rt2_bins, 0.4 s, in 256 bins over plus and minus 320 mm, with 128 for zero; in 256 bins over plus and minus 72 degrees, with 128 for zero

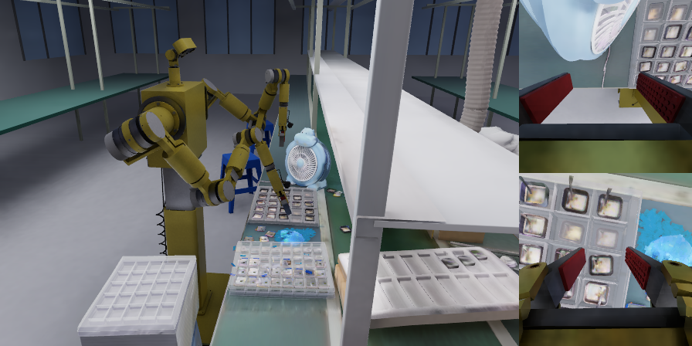R 454 -14 60, 37 5 -93, 18 -98 2, 57. L 406 426 218, -2 0 -100, -1 -100 0, 83. Camera 492 -1495 761, -10 93 -34, 99 11 0

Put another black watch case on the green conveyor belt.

0 125 129 129 129 128 127 73 128 128 128 128 128 128 0
